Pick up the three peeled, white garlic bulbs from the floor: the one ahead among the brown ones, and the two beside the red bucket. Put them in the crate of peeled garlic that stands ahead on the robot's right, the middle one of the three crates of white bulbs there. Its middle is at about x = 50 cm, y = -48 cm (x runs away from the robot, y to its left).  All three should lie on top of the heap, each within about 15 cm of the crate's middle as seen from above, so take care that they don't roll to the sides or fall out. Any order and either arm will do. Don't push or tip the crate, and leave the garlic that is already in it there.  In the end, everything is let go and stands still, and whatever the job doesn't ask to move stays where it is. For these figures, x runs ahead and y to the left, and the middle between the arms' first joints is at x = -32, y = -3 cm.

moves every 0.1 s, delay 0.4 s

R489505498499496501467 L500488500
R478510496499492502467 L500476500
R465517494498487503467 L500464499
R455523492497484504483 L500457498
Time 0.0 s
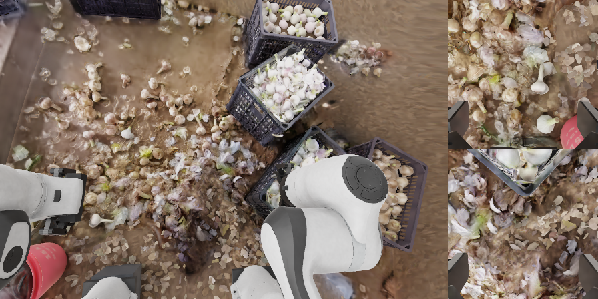C574 R562654254498600499500499400085e566569136 L430656247499600496503496400085e436569132

R451528491497482504500 L501455496
R451530491496482504500 L501456495
R452530492496482505500 L501457495
R452530492496482505500 L501458495
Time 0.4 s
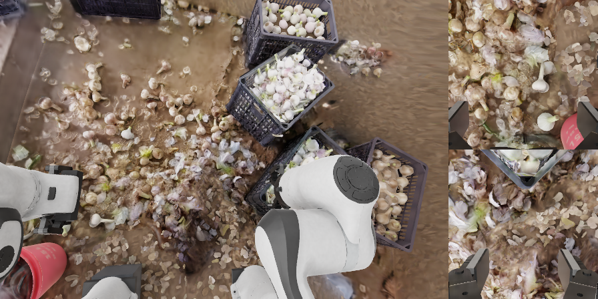C574 R557655253498600499507499400053e567569136 L430650248499600496503496400085e436569132

R453530493496482505500 L501458495
R452530492496482505500 L501458495
R452530492495482505500 L502458495
R452530492495482506500 L502458496
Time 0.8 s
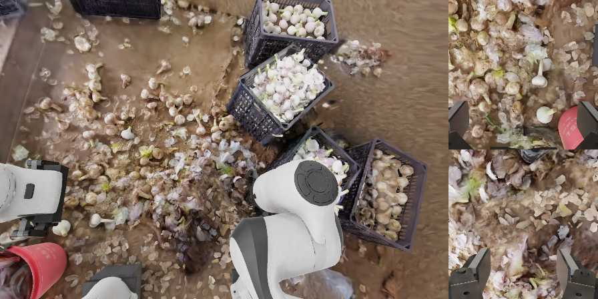C574 R544661251495600497524498403052e570568139 L430638249499600497504497400085e436569131

R453530492496482506500 L502459496
R453530492496482506500 L502459497
R453530492496482505500 L502472498
R452529492496483505500 L502484499
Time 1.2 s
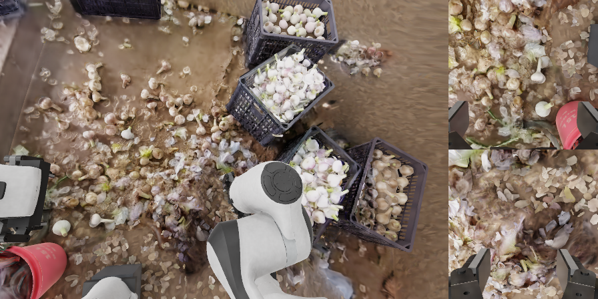C574 R530668249492599494541497409052e571565145 L429625248499600497504497400085e436569130

R451528493496483506500 L502495500
R450527494496483506500 L502501501497501500500
R450527495497482506500 L502503501497501500500
R450528495497482506500 L502503501497501500500
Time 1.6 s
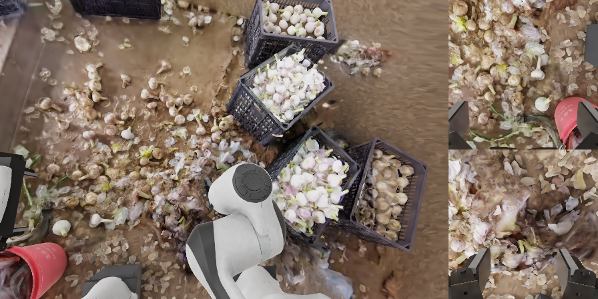C574 R517674247489599491557499418052e570563153 L429614247499600499504499400085e436569131

R449528495497483506500 L502502501
R449529494497483506500 L501501502
R449529495497483506500 L501499501
R449529495497483506500 L501498501
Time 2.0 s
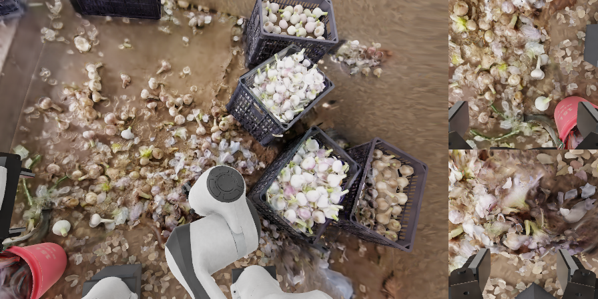C574 R504681244486598488570501428052e567561162 L429613247499600498504498400085e436569131

R449529495497483506500 L500498500
R449529495497483507500
R449529494498483507500
R449530494498483507500
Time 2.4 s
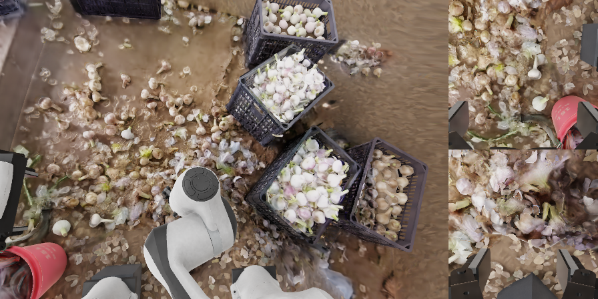C574 R491687242483597485581505441052e561561172 L430614247498600496503496400085e436568132

R449530494498483507500
R449530494498483507500
R449530494498484508500
R448530494498484508500
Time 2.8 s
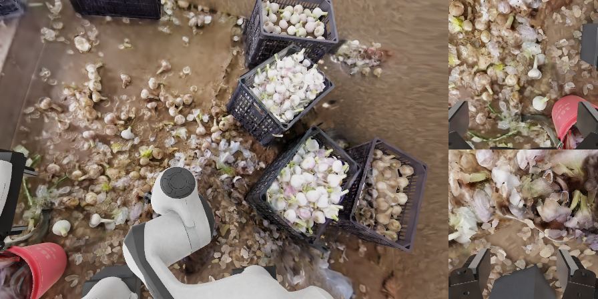C574 R478693241480596481589510456052e553562181 L430613248498600496503496400085e436568133

R448530494499484508500
R448530494499484508500
R448530494499484508500
R448530493499484509500
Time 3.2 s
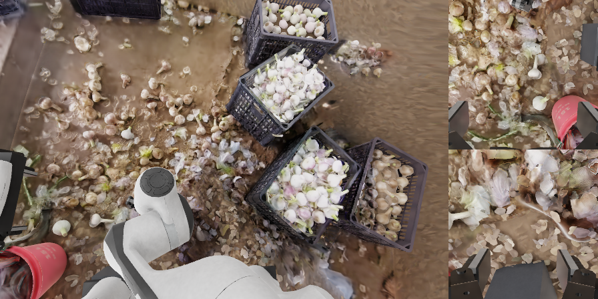C574 R465699239477595478595516472052e544566189 L430613248498600496503496400085e436568133

R448530493499484509500
R447531493499485509500
R447531493499485509500
R447531493500485509500
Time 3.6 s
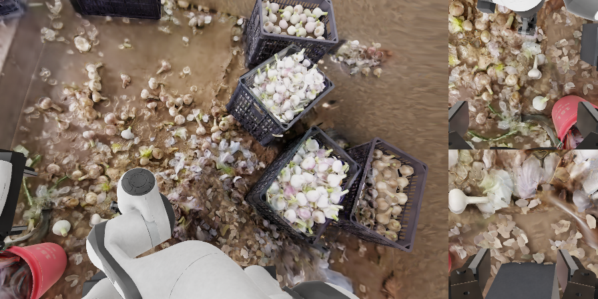C574 R451705237475594475597522488052e536571197 L430613248498600496503496400085e436568133

R447531493500485510500
R448530493501484510500
R448530493501484510500
R448530494501484509500
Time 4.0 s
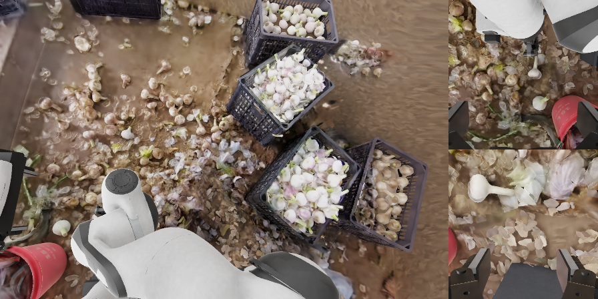C574 R438711235472592472595530503052e529577204 L430613248498600496503496400085e436568133

R448530494502484509500
R448531494502484509500
R448531494502486508500
R448530493502488507500
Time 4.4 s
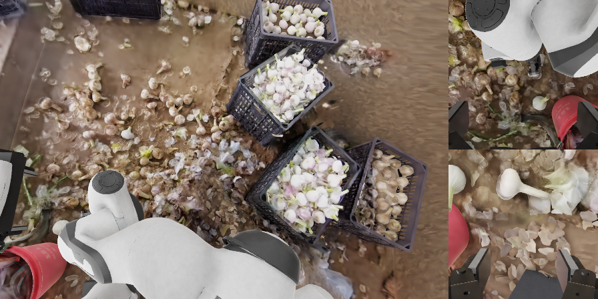C574 R425717233468590469591538518052e522586211 L430613248498600496503496400085e436568133

R447530493501492505500
R447529492501495503500
R449527492500497502500
R455525494
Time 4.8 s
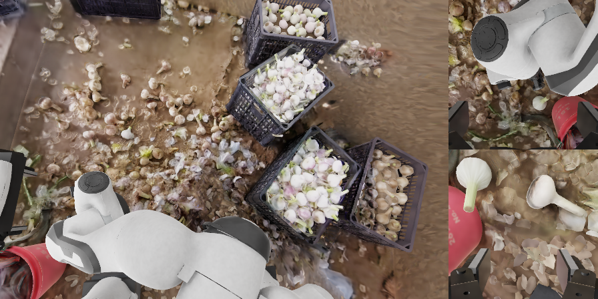C574 R411723231466588466584545531052e515595215 L430613248498600496503496400085e436568133

R463522495
R475518498
R480515499
R483513500
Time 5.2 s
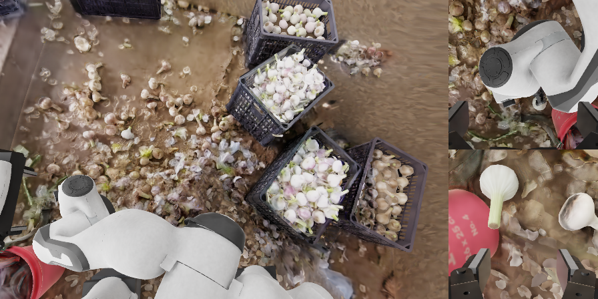C574 R397729228464586465580548536052e507605216 L430613248498600496503496400085e436568133

R484512499
R485512498
R486513498
R488513497
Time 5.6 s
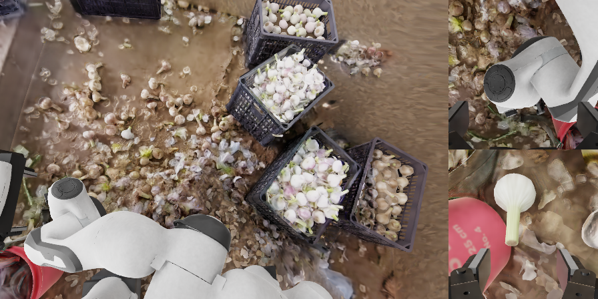C574 R390732227463586465579549536052e503612215 L430613247498600496503496400085e436568132

R488513498
R488513498
R491512499
R494511500
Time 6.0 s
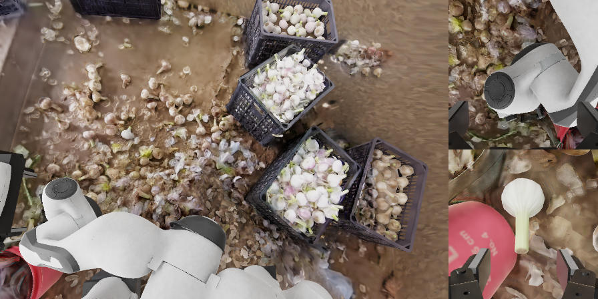C574 R386732226463586465579549536052e501615214 L430613247498600496503496400085e436568132

R496511500
R498510500
R499509500
R498508500
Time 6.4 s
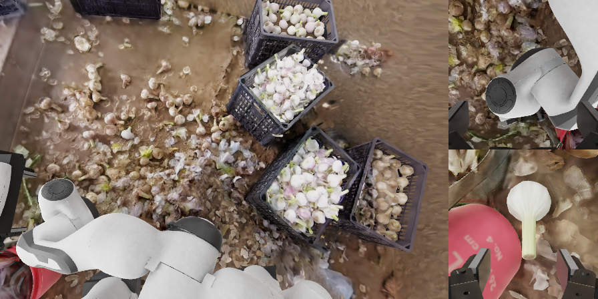C574 R383733226463586465579549536052e499618213 L430613247498600496503496400085e436568132

R498506500
R498503500
hold
hold
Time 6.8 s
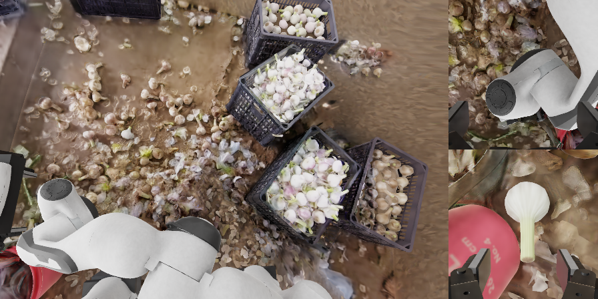C574 R383734226464586465580548536052e499619213 L430613247498600496503496400085e436568132

R501498500
R501498500
R502499500
R502499500
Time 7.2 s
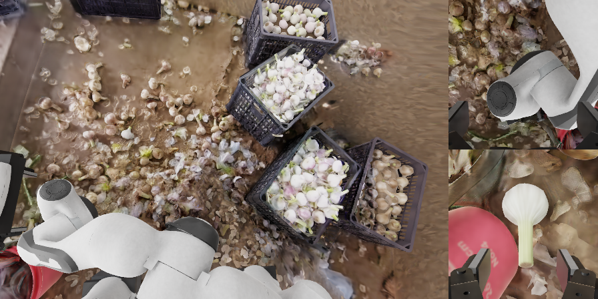C574 R382736226465587465580547536052e498621213 L430613247498600496503496400085e436568132

R502499500
R502499500
R502499500
R502499500
R498509496
R494519492
R491527489
R488531488
R485530491
R486522496
R486518499
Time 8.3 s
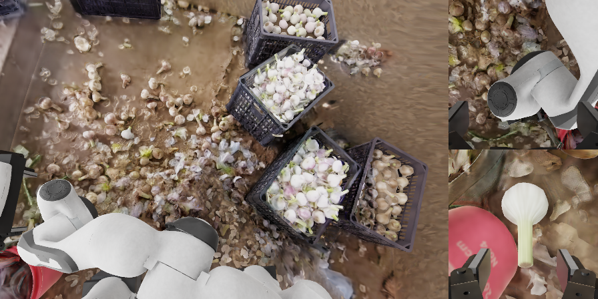C574 R382737225465587464581547536052e498622213 L430613247498600496503496400085e436568132

R486514501
R487513501
R488513500
R488513499
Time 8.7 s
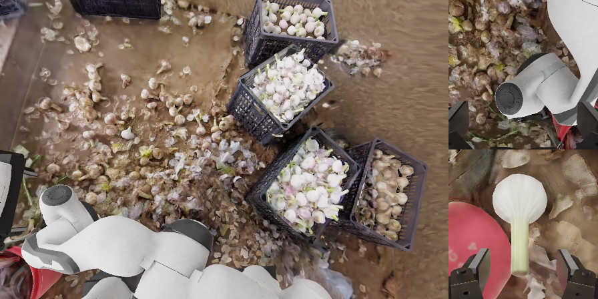C574 R381744221467587463581546536052e495628212 L430613247498600496503496400085e436568132

R489514498
R489513499
R490511500
R491508501
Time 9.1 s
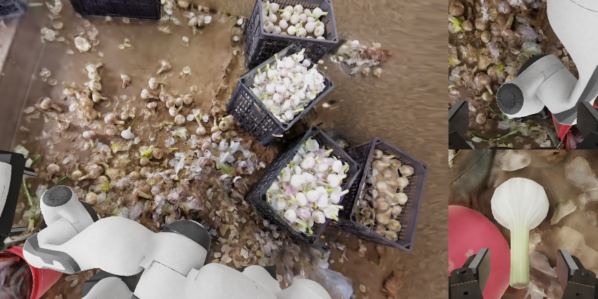C574 R380747221467587463581546536052e495631211 L430613247498600496503496400085e436568132

R491506502
R492504502
R492504502
R493504502
